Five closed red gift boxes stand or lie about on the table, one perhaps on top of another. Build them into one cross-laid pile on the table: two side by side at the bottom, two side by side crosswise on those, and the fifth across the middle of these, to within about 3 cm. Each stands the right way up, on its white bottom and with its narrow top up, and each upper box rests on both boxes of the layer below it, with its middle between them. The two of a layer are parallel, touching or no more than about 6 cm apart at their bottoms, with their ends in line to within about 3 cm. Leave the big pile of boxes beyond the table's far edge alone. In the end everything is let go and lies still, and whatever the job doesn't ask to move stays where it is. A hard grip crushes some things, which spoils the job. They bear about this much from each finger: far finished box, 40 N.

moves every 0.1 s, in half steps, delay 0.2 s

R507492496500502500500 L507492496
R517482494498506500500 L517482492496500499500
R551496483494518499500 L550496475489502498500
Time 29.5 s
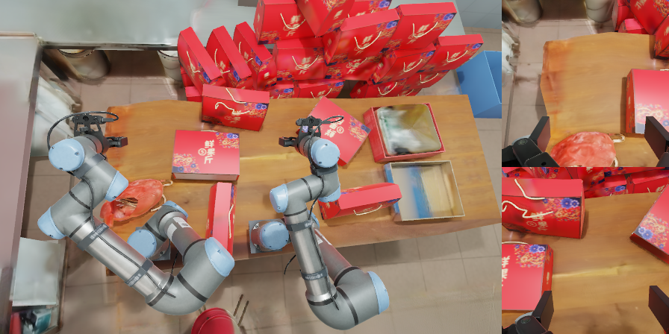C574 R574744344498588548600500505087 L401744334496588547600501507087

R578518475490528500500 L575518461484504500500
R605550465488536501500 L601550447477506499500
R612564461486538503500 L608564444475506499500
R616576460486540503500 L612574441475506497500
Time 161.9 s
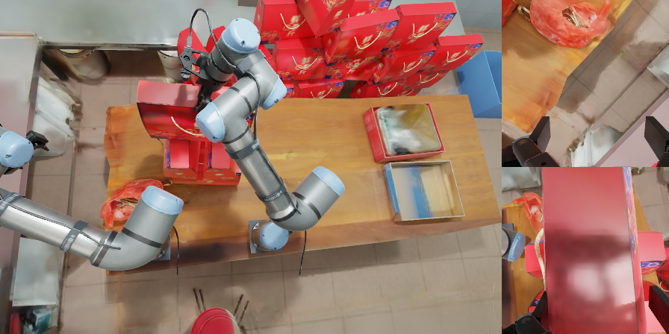C574 R480694354462593501502500600088 L347739312500600500429500430087

R514438497
R540442493
R561450491
R593468486
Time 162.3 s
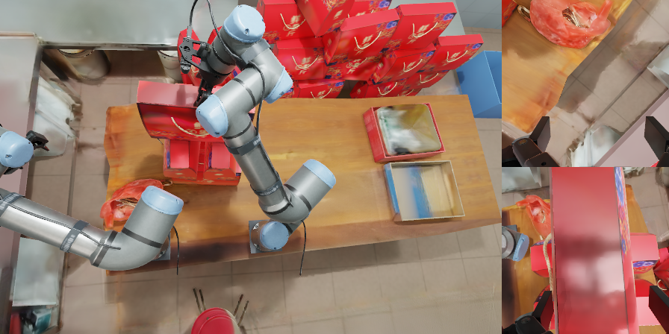C574 R482685354462593501502500600088 L347739312500600500429500430087

R609478482
R624488479
R626484479
R628486478
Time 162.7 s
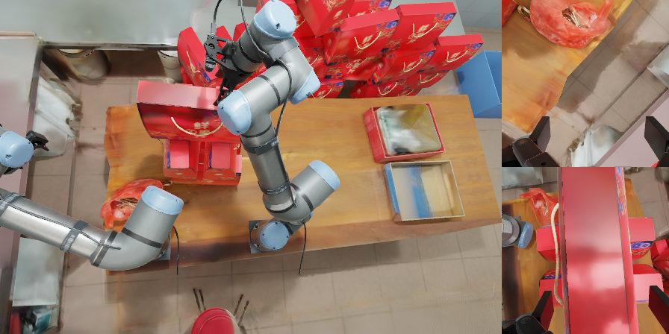C574 R498679351463593501502500600088 L347739312500600500429500430087

R626488477
R614490479
R601490482
R571492487
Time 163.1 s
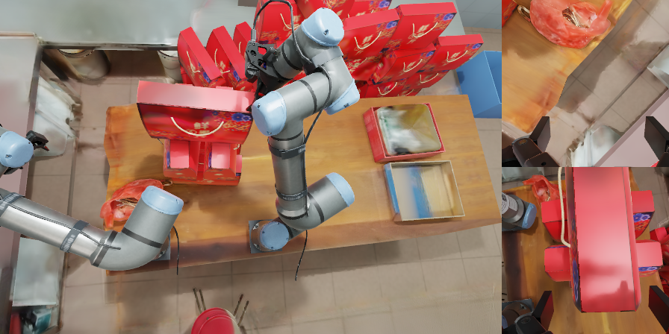C574 R521677348463593501502500600088 L347739312500600500429500430087

R551494489
R521498495
R510496498
hold
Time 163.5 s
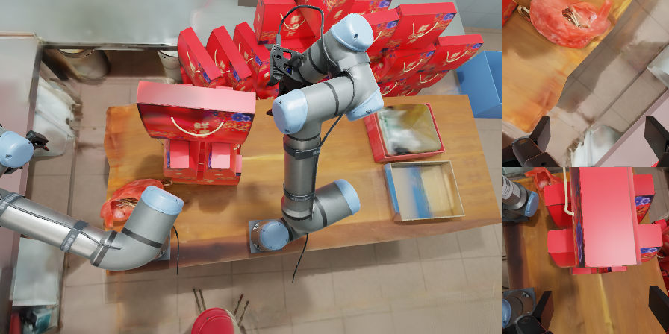C574 R534676345463593501502500600088 L347739312500600500429500430087

hold
hold
hold
hold
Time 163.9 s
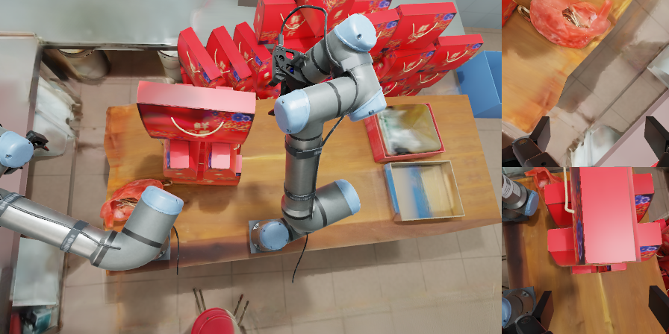C574 R534675345462593501502500600088 L347739312500600500429500430087

hold
hold
hold
hold
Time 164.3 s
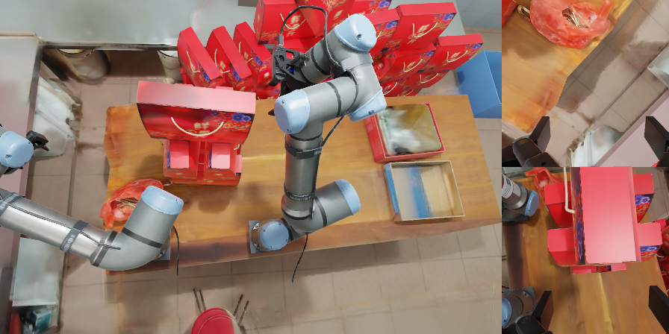C574 R534675345462593501502500600088 L347739312500600500429500430087

hold
hold
hold
hold
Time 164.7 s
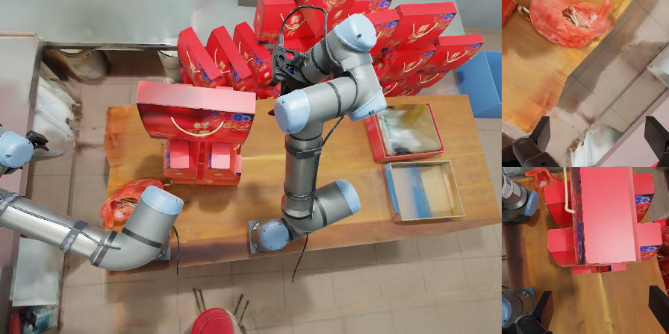C574 R534675345462593501502500600088 L347739312500600500429500430087

hold
hold
hold
hold
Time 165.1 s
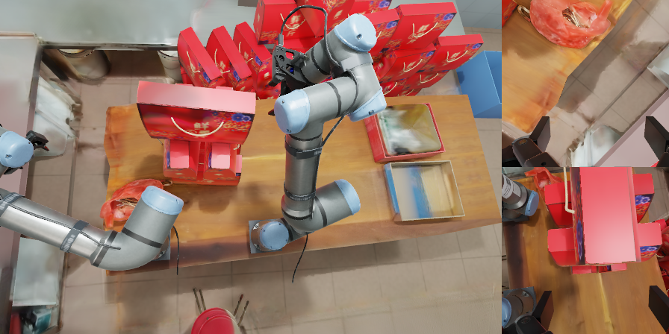C574 R534675345462593501502500600088 L347739312500600500429500430087

done
